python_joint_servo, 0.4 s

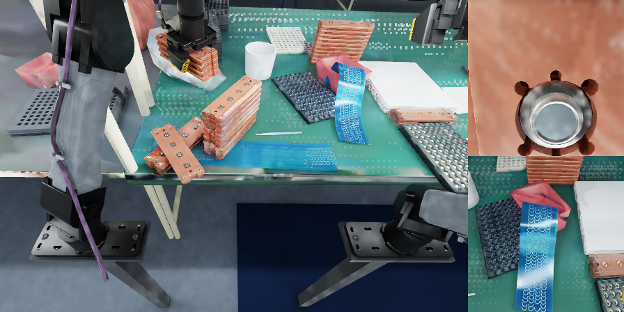R joints -18 52 65 -47 -14 -9, 274 -356 324, 84 -2 -54, -2 -100 0, 93. L joints -25 126 127 -83 -9 -69, 420 138 170, 18 8 -98, 69 -72 7, 60. Camera -178 43 498, 64 -3 -77, -1 -100 3
right.servo_j([-0.309, 0.902, 1.133, -0.824, -0.246, -0.161])
right.gripper.move(0.093)
left.servo_j([-0.443, 2.208, 2.213, -1.443, -0.155, -1.208])
left.gripper.move(0.060)

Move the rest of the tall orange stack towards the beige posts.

left.servo_j([-0.438, 2.155, 1.992, -1.216, -0.261, -1.550])
left.gripper.move(0.019)
